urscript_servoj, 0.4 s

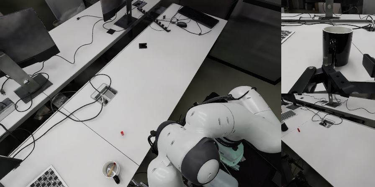R joints 59 71 43 -112 -116 60 -21, 161 520 74, 99 10 -9, 11 -99 3, 56. Camera 138 455 929, 39 -35 -85, -67 -74 0
servoj([1.0322, 1.2378, 0.7442, -1.9472, -2.0269, 1.0501, -0.3580])
rq_move(89)

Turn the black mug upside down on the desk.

servoj([1.1175, 1.3435, 0.7314, -1.7125, -1.9956, 0.9716, -0.3944])
rq_move(91)
